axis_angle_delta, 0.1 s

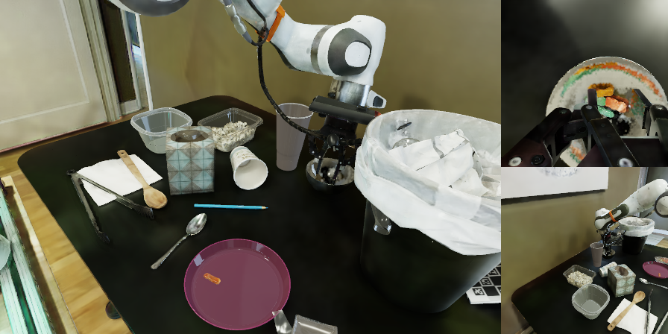R 696 -158 67, -26 -9 -96, -38 93 1, 38. Camera 119 -501 492, 57 61 -55, 75 -66 4

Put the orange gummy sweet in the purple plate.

position: 0.1 -0.4 -2.5; rotation: -0.07 -0.52 0.85 1.7; gripper: 3.8
